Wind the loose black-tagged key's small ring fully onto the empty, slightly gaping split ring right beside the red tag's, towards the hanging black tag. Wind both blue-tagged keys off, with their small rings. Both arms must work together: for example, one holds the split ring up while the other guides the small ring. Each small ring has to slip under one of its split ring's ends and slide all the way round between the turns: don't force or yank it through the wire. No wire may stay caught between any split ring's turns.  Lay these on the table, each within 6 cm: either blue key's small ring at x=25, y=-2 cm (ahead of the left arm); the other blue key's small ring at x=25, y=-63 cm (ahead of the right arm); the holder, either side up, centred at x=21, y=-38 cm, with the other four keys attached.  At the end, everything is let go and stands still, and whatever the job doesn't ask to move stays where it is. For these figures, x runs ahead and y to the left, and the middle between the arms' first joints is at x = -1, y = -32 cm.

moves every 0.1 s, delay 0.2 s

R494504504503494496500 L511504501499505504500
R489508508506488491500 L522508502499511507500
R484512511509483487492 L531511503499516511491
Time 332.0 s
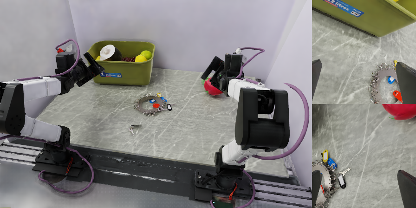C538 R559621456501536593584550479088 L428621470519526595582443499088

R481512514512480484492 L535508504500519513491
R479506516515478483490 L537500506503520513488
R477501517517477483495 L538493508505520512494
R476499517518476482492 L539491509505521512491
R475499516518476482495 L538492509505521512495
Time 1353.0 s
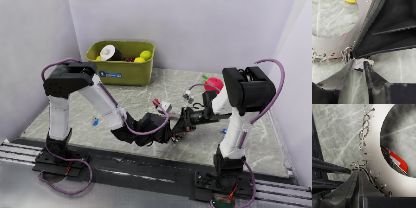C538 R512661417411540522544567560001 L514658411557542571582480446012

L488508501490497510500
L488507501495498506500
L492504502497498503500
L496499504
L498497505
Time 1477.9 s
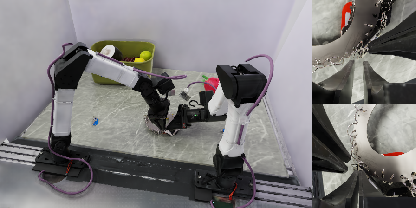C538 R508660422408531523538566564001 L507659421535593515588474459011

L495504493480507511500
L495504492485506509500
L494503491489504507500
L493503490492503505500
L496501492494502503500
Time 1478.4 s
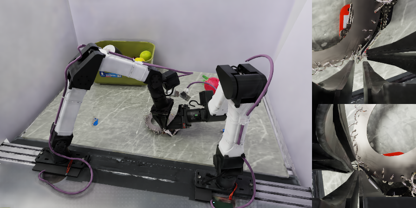C538 R508660422408531523538566564001 L507660422526597497588475458011

L499501495495502502500
L500501497496501501500
L500501498497501501500
L499502499
hold
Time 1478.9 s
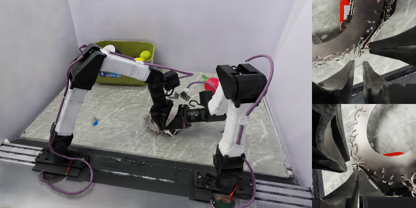C538 R508660422408531523538566564001 L507660420524597492587475458011

hold
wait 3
L502501501
L502501501
L502502502
L502503502
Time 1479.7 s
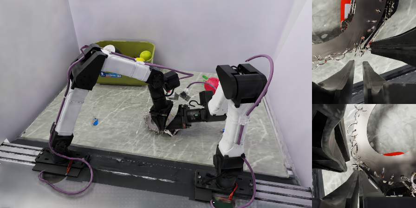C538 R508660422408531523538567564001 L506660420523597491587475458011

L502503503
L503503503
L503503503
L503503503
L503502502
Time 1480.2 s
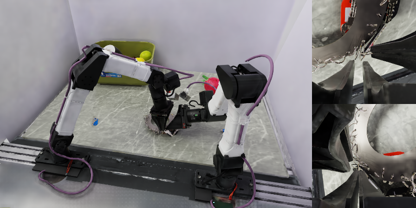C538 R508660422408531522538567564001 L507661420522597491587476458011

L503501502
L503500502
L502500502
L502500501
L502500501
L502500501
L502500501
L502501501
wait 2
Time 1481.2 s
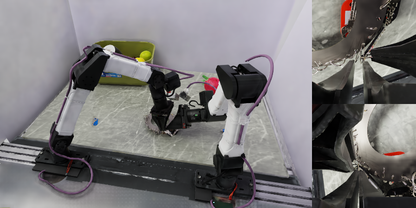C538 R508660422408531522538567564001 L507662421523597491587476458011

hold
hold
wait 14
L499500500500500500495
L499500500500500500495
L499500500500500500495
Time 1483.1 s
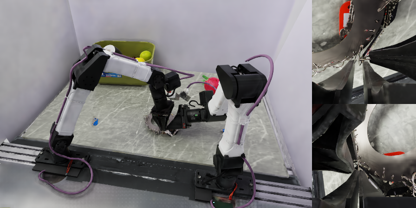C538 R508660422408531522538567564001 L508662421523597491587475458010

hold
hold
hold
L499500500500499501508
hold
hold
hold
hold
hold
hold
hold
L499500499500500500490
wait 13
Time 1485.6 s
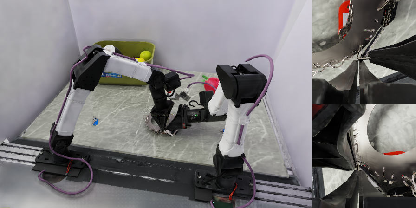C538 R508660422408531522538567564001 L508662421524597491587475458003

hold
R499499501504497496500 L499499500504497498498
R498499500508495493500 L499499500507493495498
R497498501512494490500 L499499500511490493498
R498496502515493489500 L500497503514488493498
R499497503517493488500 L501498506515486493498
R500498504517493488500 L502499507516485493498
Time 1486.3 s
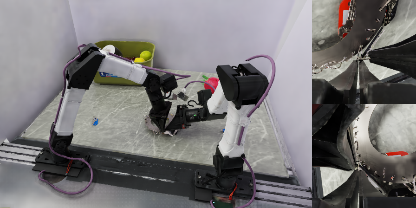C538 R507660421408534520538562569001 L507662420530595496588471462003

R500499504518493488500 L502500507515485493498
R500498505519493489500 L502500507516485493498
R500498505520492489500 L502499508516484493499
R500498506520492490500 L502499508516484494499
R500497506521492490500 L501499508516483494499
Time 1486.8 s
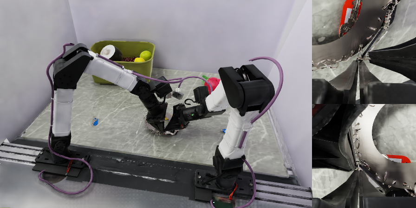C538 R506660419411542518537545581001 L506662418538591516590468470003

R500497506521492491500 L501499509516483494499
R500497506522491491500 L501498509516483494499
R500497506523491492500 L501498509516483494499
R500497506518493494500 L501498508512487496499
R500497506513495496500 L500498508508491498499
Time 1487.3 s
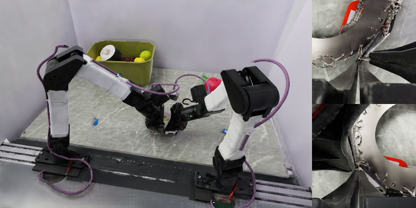C538 R506660419413547517531525592001 L506662418540583538592466479003

R500498505509497498500 L500498507505494499499
R500498504507498498500 L500498504503497500499
R500498504506499498500 L500499503503498500499
R500498504505499498500 L500499504
R500499503504499499500 L500499503
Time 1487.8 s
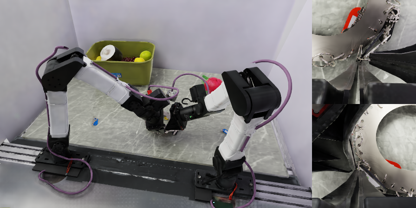C538 R506660419414548518528515595001 L506662419539579547592465483003

R500499502503500499500
hold
hold
hold
hold
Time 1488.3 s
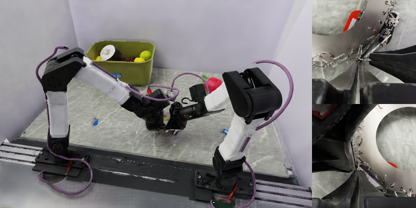C538 R506659420414548519527511596001 L506662419538578550592465484003

hold
R500500500503499500500 L500501499503499499499
R500500500506498499500 L500500499507497499499
R500500499509496498500 L500501499511495498499
R500500498510496498500 L500500500513494498499
R500500498510496498500 L500500501514494497499
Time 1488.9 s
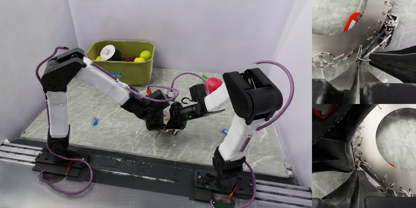C538 R506659420414548520526507596001 L506662420538576553592465484003

R501500500510497498500 L501500502514494496499
R501501500510497498500 L501501503515493496499
R502501500510498498500 L502501503515493496499
R502502500509498498500 L502502503515493496499
R502501501509498498500 L502501503515493496499
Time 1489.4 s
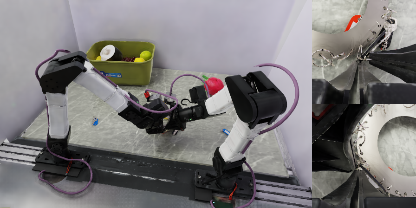C538 R505659419414547520519493598001 L506661419536565567592466483003

R501501501506498498500 L501500503511494497499
R501501502504500499499 L501500503508496497499
L500500503504497498499
L501501502502498498499
R501502500 L501502501
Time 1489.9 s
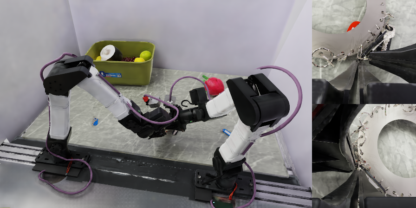C538 R506659419414546522516482597001 L506661419534555577592466483003

R501503499 L501503500
R501503499 L501503500
R501502499 L500502500
hold
hold
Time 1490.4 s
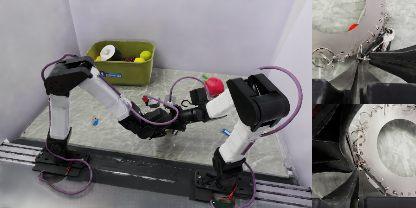C538 R506659419414546523516481597001 L507661419534553578592465484003

hold
R500501498502499499499 L500501500505499500499
R500501498506498498499 L500501500509499499499
R500501497510498498499 L500501500513498498499
R499500498514497497499 L499499501514497498499
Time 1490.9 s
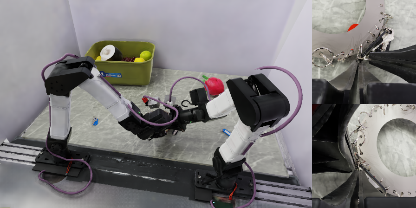C538 R506659419415546524516481597001 L507662419534552579592464484003

R499498500517496497499 L499497503515496498499
R498497502518496497500 L499496505516496498499
R498497502518495497499 L499495506516496498499
R498497502519495497499 L499495506517496498499
R498496502519495496499 L499494506517496498499
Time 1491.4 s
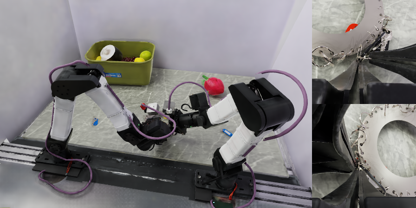C538 R506660417416546528513468594001 L507663417534537586591463480003

R498496502519495496500 L499494506517496498499
R498495503515496497499 L499493506512496498499
R498495504511497499500 L499492505508497499499
R498494505508498500499 L500491505504498500499
R498495504506498500500 L500493504503499501499
